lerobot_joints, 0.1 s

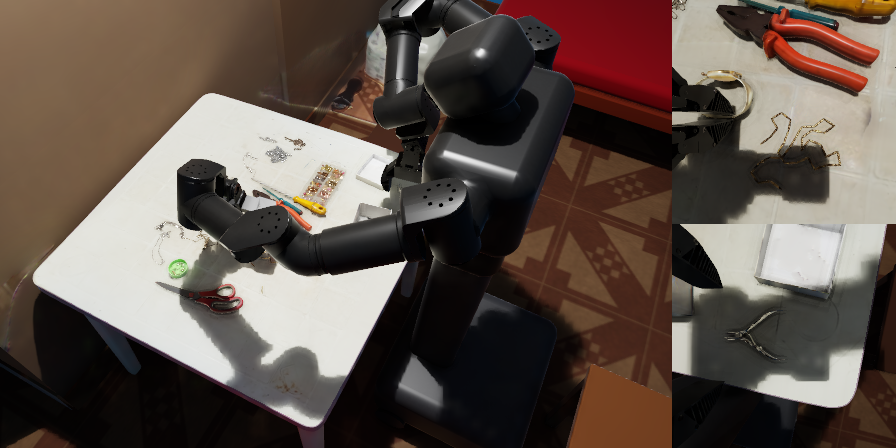R joints -92 -28 114 -137 77 -70 33, 179 -112 42, 0 0 -100, -98 -19 0, 94. L joints -72 27 -77 -44 -40 -60 -56, 527 179 17, 3 -14 -99, -18 97 -14, 5. Camera -81 794 1232, 27 -51 -82, -89 -46 0
{"right_j1.pos": -92.4, "right_j2.pos": -27.8, "right_j3.pos": 113.8, "right_j4.pos": -136.8, "right_j5.pos": 76.6, "right_j6.pos": -70.2, "right_j7.pos": 33.4, "right_grip.pos": 100, "left_j1.pos": -72.2, "left_j2.pos": 26.5, "left_j3.pos": -77.1, "left_j4.pos": -44.1, "left_j5.pos": -39.7, "left_j6.pos": -60.1, "left_j7.pos": -55.5, "left_grip.pos": 5}

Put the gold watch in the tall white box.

{"right_j1.pos": -92.4, "right_j2.pos": -27.8, "right_j3.pos": 113.8, "right_j4.pos": -136.8, "right_j5.pos": 76.6, "right_j6.pos": -70.2, "right_j7.pos": 33.4, "right_grip.pos": 100, "left_j1.pos": -72.0, "left_j2.pos": 27.9, "left_j3.pos": -76.4, "left_j4.pos": -47.1, "left_j5.pos": -37.7, "left_j6.pos": -59.1, "left_j7.pos": -58.3, "left_grip.pos": 0}
